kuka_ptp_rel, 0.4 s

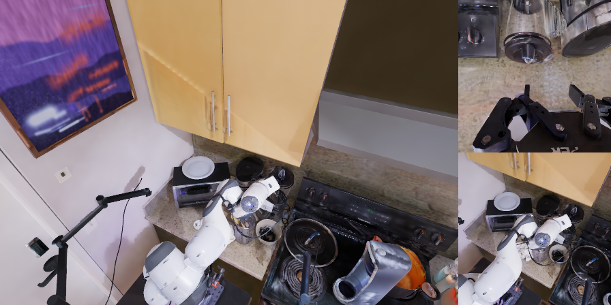R joints 32 -36 -49 -142 10 178 -41, 567 -207 459, 90 4 -42, -4 100 1, 65. Camera -270 -412 1354, 67 36 -66, 47 -88 0

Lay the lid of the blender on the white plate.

PTP_REL {A1 8.73, A2 0.32, A3 -10.10, A4 1.86, A5 -0.10, A6 2.71, A7 -3.82}
GRIP(65.3)
